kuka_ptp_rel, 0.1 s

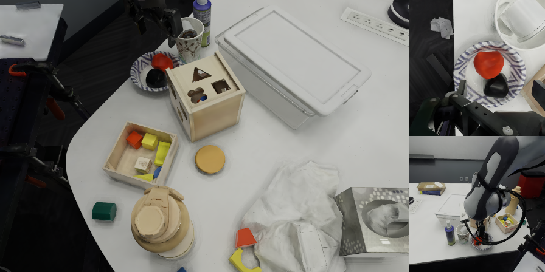R joints 60 37 -27 -132 47 160 115, 438 212 128, 0 -1 -100, 83 -56 1, 88. Camera 530 -327 612, 2 46 -89, 100 -6 0

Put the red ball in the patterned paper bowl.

PTP_REL {A1 -0.08, A2 -0.05, A3 0.08, A4 -0.02, A5 -0.09, A6 0.04, A7 0.06}
GRIP(87.6)
